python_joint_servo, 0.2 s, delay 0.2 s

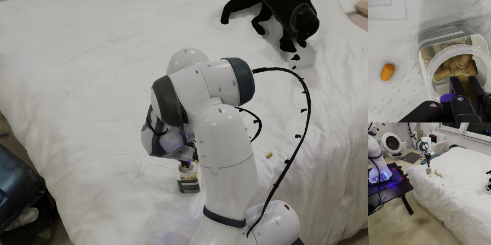R joints 5 28 -14 -129 -10 158 43, 537 -112 118, 1 -18 -98, 67 73 -13, 9. Camera -607 420 1454, 67 -31 -68, -42 -91 0
arm.servo_j([0.081, 0.490, -0.243, -2.246, -0.182, 2.749, 0.754])
arm.gripper.move(0.009)

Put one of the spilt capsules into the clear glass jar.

arm.servo_j([0.084, 0.528, -0.242, -2.240, -0.181, 2.775, 0.763])
arm.gripper.move(0.024)
